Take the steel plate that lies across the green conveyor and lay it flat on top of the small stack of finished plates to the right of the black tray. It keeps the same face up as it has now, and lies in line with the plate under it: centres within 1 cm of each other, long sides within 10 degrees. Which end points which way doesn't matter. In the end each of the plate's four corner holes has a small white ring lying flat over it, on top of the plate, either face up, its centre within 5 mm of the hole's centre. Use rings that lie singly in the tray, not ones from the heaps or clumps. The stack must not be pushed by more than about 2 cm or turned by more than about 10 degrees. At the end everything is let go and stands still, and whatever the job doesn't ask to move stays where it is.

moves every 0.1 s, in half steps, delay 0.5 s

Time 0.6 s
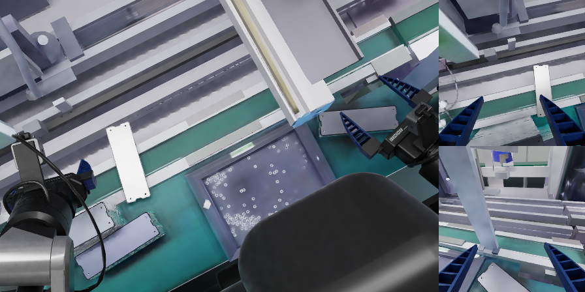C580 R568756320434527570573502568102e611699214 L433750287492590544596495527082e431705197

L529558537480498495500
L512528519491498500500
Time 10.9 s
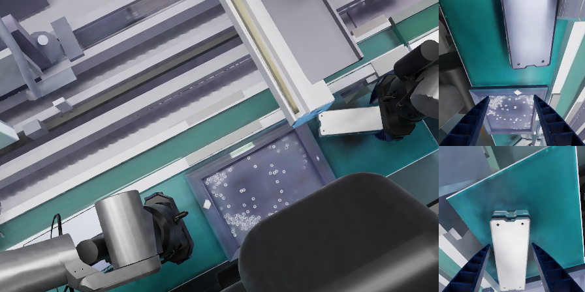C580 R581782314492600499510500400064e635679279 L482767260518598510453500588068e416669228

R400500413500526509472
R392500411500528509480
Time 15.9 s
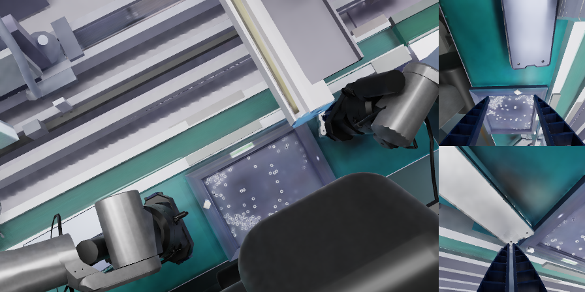C580 R554777316477596514447500415004e625700267 L482767260518598510453500588068e416669228

R497520498
R497520498
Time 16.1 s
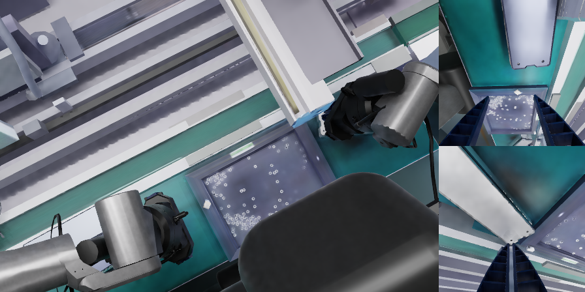C580 R554777316477596514447500415004e625700267 L482767260518598510453500588068e416669228

R498514499
R499506502502500501511
R499502502503500499511
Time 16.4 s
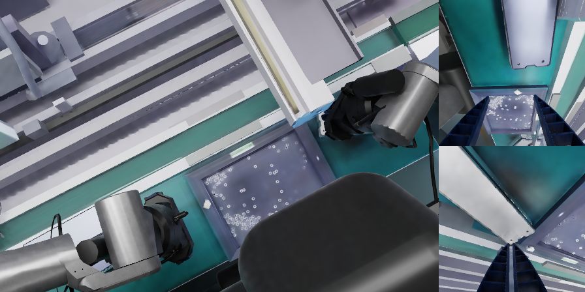C580 R554778316477596514448500415004e625700267 L482767260518598510453500588068e416669228

R502492497501500498507
R502482492
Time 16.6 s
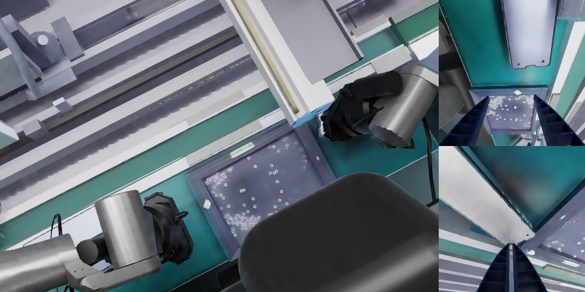C580 R554780316477596514448500415004e625701267 L482767260518598510453500588068e416669228

R499480446498500499500
R498484400498500496500
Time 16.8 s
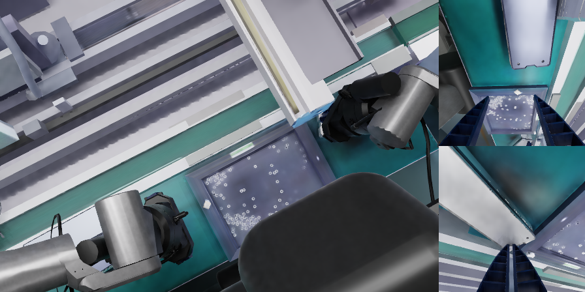C580 R553781316476596514448500415008e624701266 L482767260518598510453500588068e416669228

R469494372494500494500
R442496372492500493500
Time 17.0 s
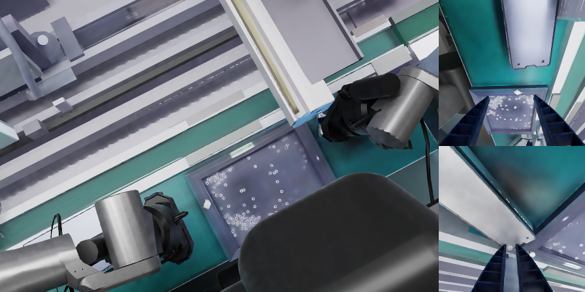C580 R553780315477596515448500415014e625701266 L482767260518598510453500588068e416669228

R407510401491500495500
R387522431491500495500e386580486
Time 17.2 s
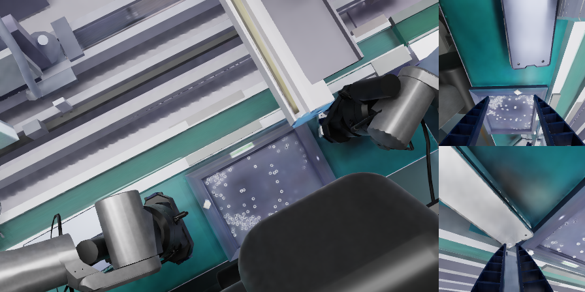C580 R554778313478596515448501415014e625701264 L482767260518598510453500588068e416669228

R406536451496498495500e401560485
R431546456497498498500
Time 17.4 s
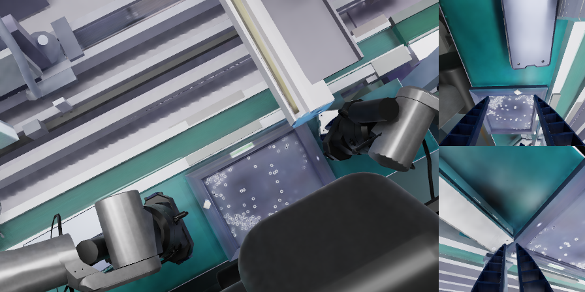C580 R551777297482597514447502415014e623704258 L482767260518598510453500588068e416669228

R471532474
R490510490
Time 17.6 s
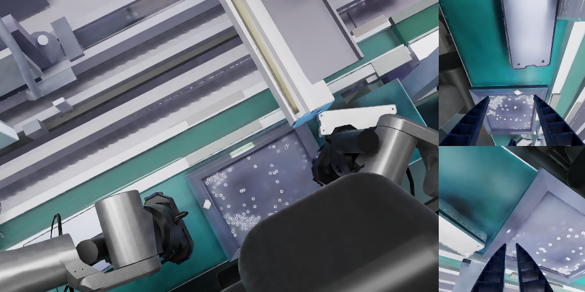C580 R542779288485598511447501415014e614711255 L482767260518598510453500588068e416669228

R499500502
hold
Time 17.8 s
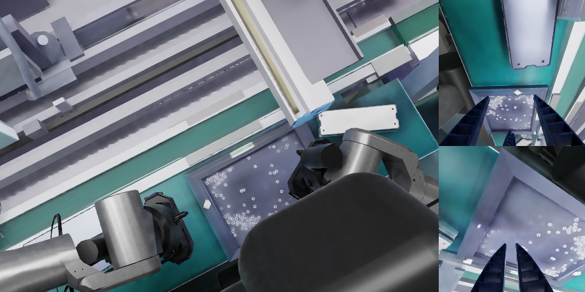C580 R534782285486599510447501415014e608715254 L482767260518598510453500588068e416669228

hold
R499504502
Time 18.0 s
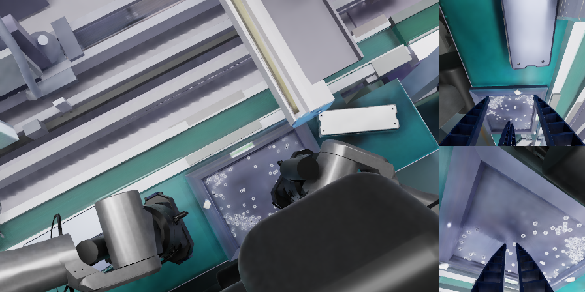C580 R531786281487599508448500415014e604717253 L482767260518598510453500588068e416669228

R501508503
R502508501
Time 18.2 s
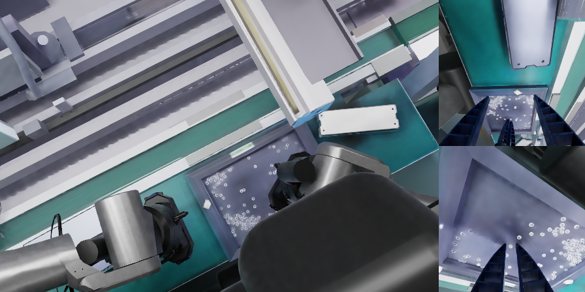C580 R531786282487599508448500415014e603717253 L482767260518598510453500588068e416669228

R503508499500502500500
R503506499498502499492
R504504498498504499492
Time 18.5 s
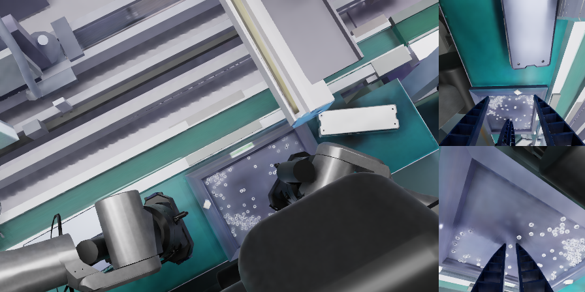C580 R531786282487599509448500415014e603717253 L482767260518598510453500588068e416669228

hold
R504502498
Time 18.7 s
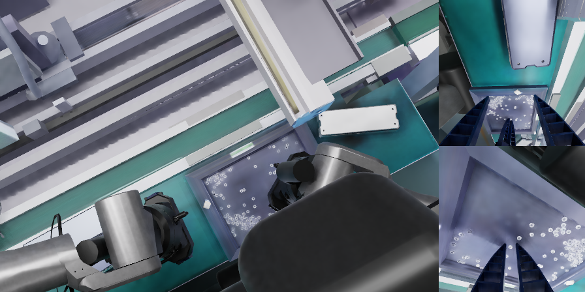C580 R530787282486599509447500415014e603717253 L482767259518598510453500588068e416669228

R504502498
R504502498
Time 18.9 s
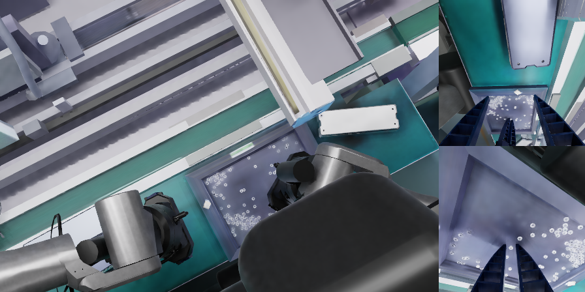C580 R531787282486599509447500415010e603717253 L482767259518598510453500588068e416669228

R504502498
R504502498
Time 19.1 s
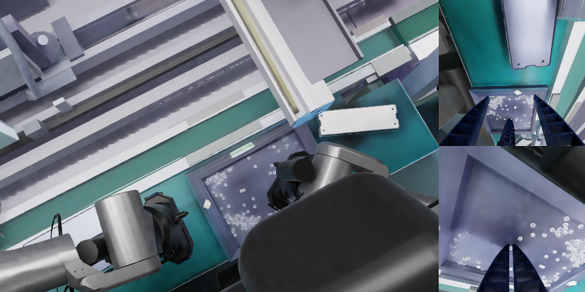C580 R530787282486599509446500416004e603717252 L482767259518598510453500588068e416669228

R504502498
R504502498
R504490498
R505478499
R536452525502492504500
R570434551506486510500
R600454583510484510500
R608480594510482510500
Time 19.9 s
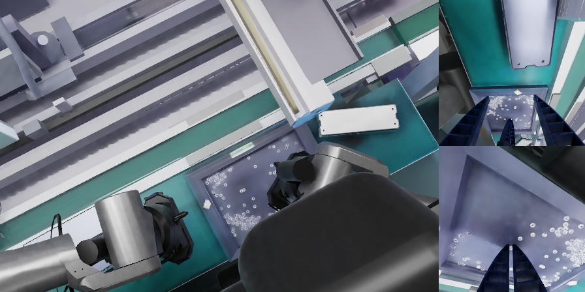C580 R531787282487599508446500416004e603717252 L482767259518598510453500588068e416669228

R588496608508486507500e569434528
R561502615507490504500e528464539
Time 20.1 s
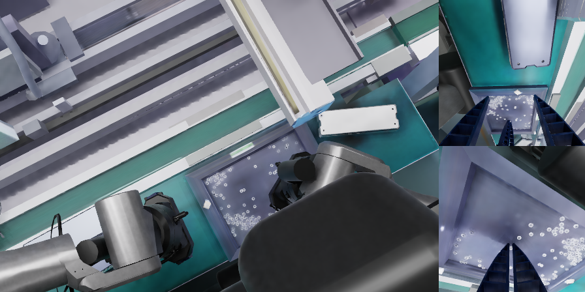C580 R533783282485599507448498414004e607715254 L482767259518598510453500588068e416669228

R524500576505496503500
R509498533
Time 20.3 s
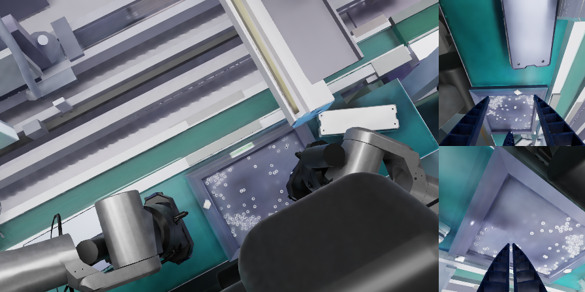C580 R542777289479598508454498411004e618708256 L482767259518598510453500588068e416669228

hold
hold
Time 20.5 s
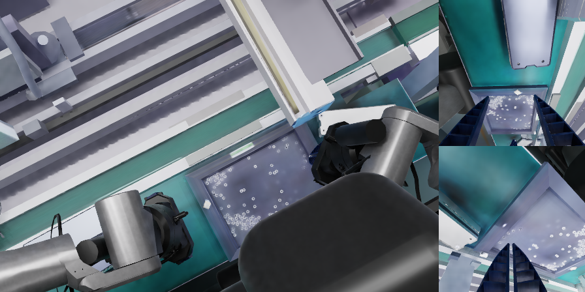C580 R552777301475596508462498408004e626701260 L482767259518598510453500588068e416669228

hold
R500508500
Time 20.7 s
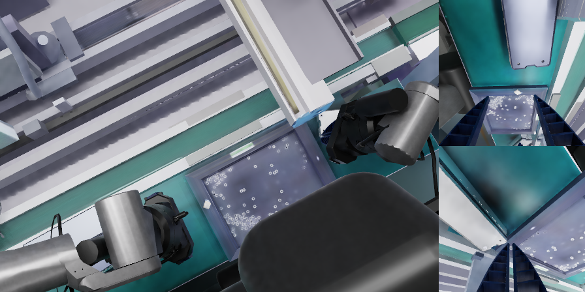C580 R554777308475596510462500408004e627699262 L482767259518598510453500588068e416669228

R502518497
R504520498
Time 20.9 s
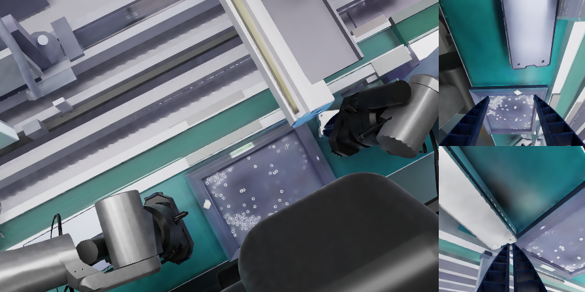C580 R554777308475596510462500407004e627699263 L482767259518598510453500588068e416669228

R503516495
R501508498500500500511
R501502498500498500511
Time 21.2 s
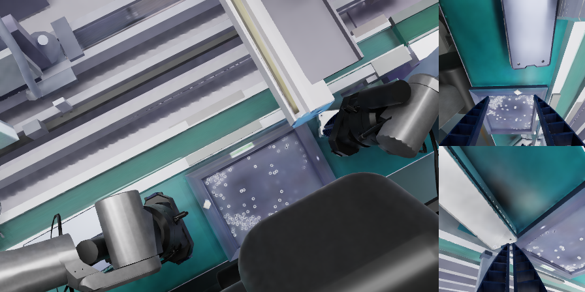C580 R554778308474596510463500407004e627699262 L482767259518598510453500588068e416669228

R501492498501500498507
R501482498
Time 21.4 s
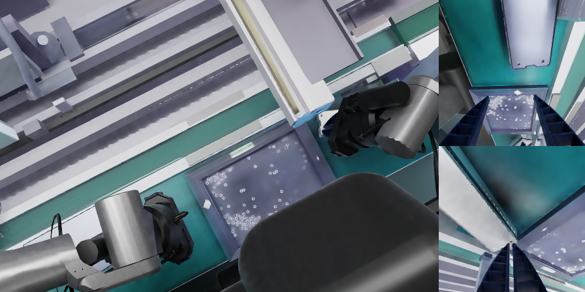C580 R554780308474596510463500407004e627700262 L482767259518598510453500588068e416669228

R485480454497526498500
R473484411492550493500
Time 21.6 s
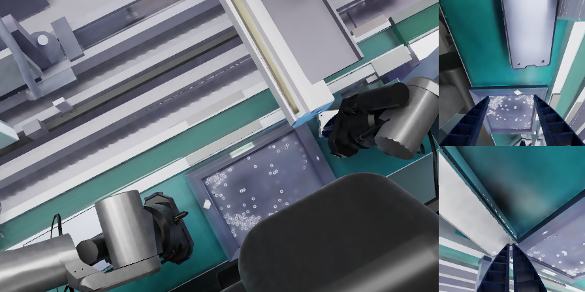C580 R554780308474596510463500407008e627700262 L482767259518598510453500588068e416669228

R448490378487560495500
R437492384487564495500
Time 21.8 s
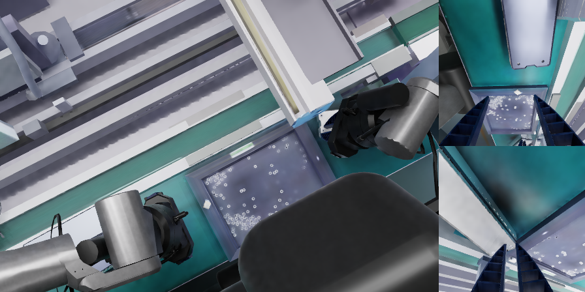C580 R554780308475596510463500407014e627700262 L482767259518598510453500588068e416669228

R424510403487564495500
R416526422487564495500
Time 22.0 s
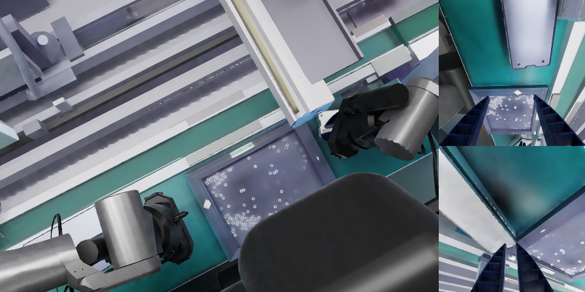C580 R555778306478597513455502411014e625702258 L482767259518598510453500588068e416669228

R423540445489554496500
R435546456489542496500
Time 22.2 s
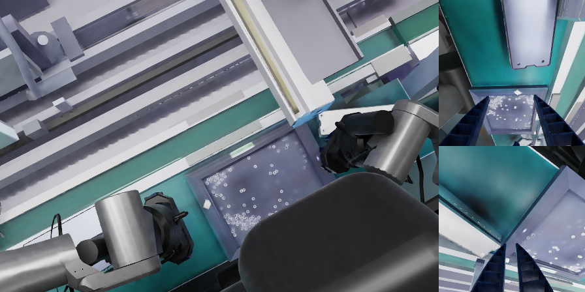C580 R551777295485598514436501423014e619707250 L482767259518598510453500588068e416669228

R467530477495522497500e459512500
R487508490e493504512
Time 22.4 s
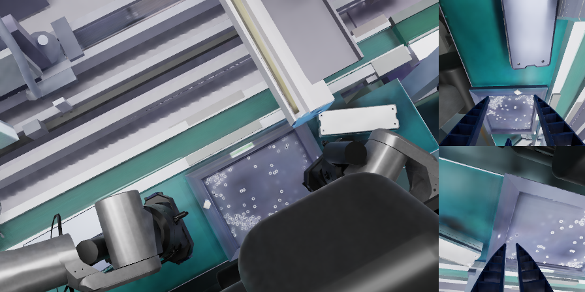C580 R543779284492599513415500447014e605715240 L482767259518598510453500588068e416669228

hold
hold
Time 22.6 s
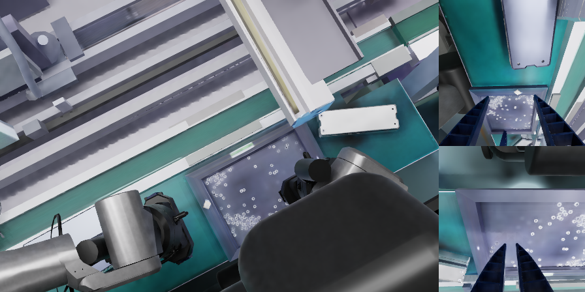C580 R537782279495599511408500460014e597718237 L482767259518598510453500588068e416669228

hold
hold
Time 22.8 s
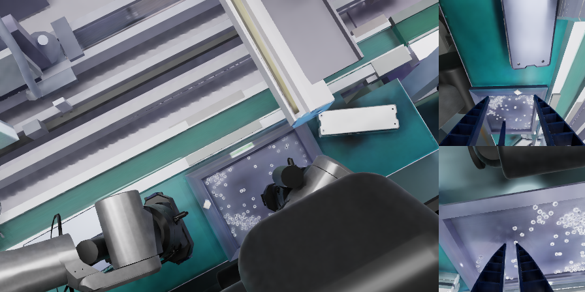C580 R533785276497600508405500469014e592719236 L482767259518598510453500588068e416669228

R500506500
R498510499
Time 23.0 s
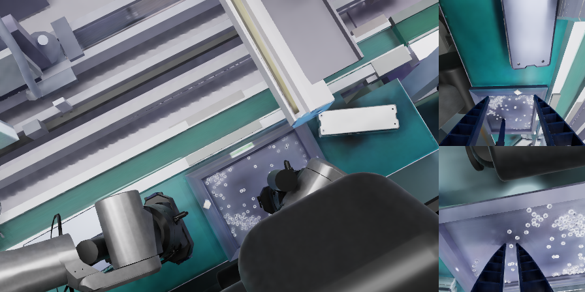C580 R533786277497600509405500469014e592719236 L482767259518598510453500588068e416669228

R501510498e512502528
R501508498e515504534
R502504504501500498492
R499502502500502500492
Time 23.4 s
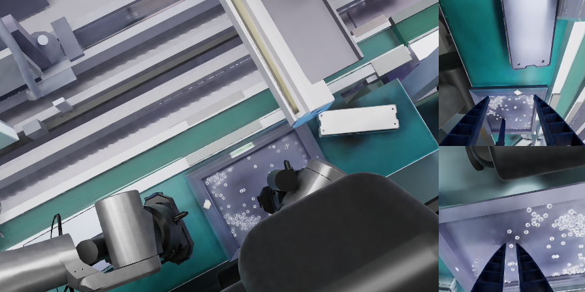C580 R533786277497600509405500469014e592719236 L482767259518598510453500588068e416669228

hold
hold
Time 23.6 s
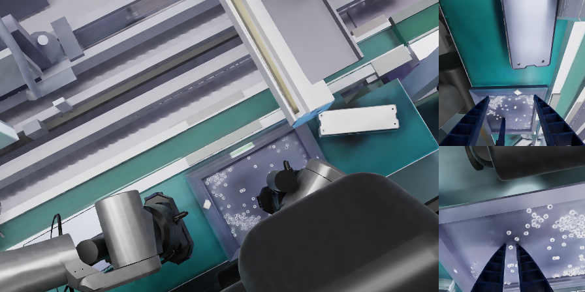C580 R533787276497600508405499470014e593719238 L482767259518598510453500588068e416669228

hold
hold
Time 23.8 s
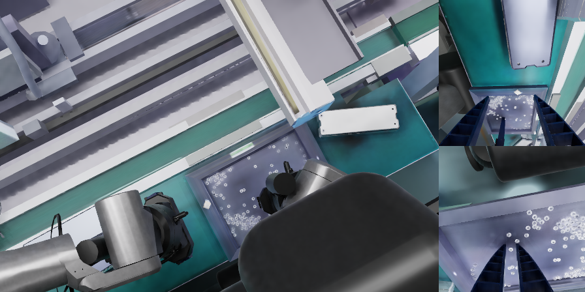C580 R533787276497600509405500469010e594720240 L482767259518598510453500588068e416669228

R502490501
R503480502
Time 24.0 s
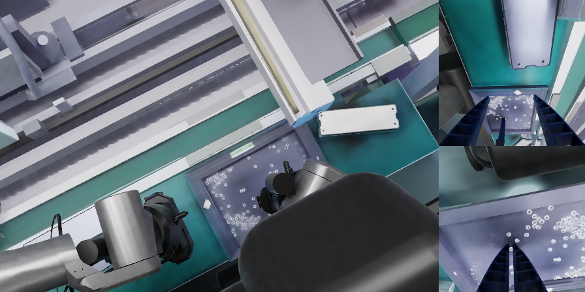C580 R533787276497600509405500470004e594720240 L482767259518598510453500588068e416669228

R531458527502506501500
R559442550502510501500
R590456572505516499500
R602474579507518500500
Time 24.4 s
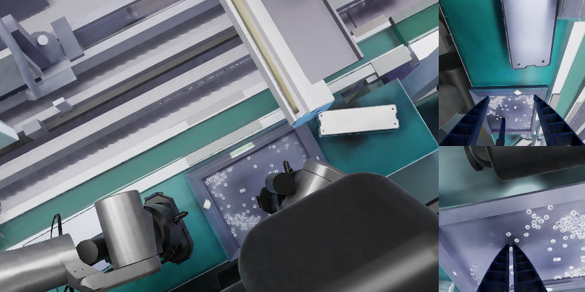C580 R533787276497600508405500470004e594720240 L482767259518598510453500588068e416669228

R612490582507518500500
R614496583507520500500
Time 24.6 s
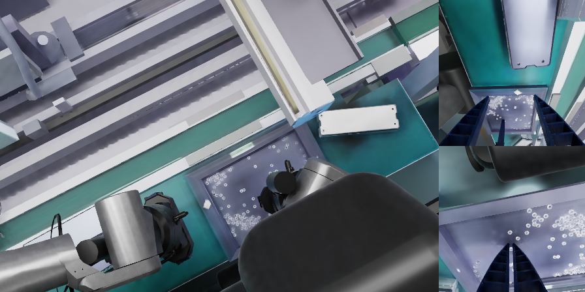C580 R535783278497600508404499471004e595719241 L482767259518598510453500588068e416669228

R615498584505520499500
R618500584504520498500
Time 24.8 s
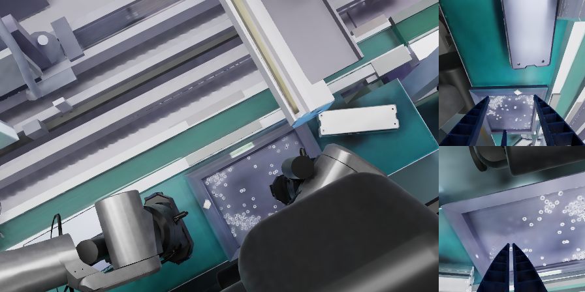C580 R543778284497600509403500476004e600718242 L482767259518598510453500588068e416669228

R618500584506520497500
R618500584506520497500
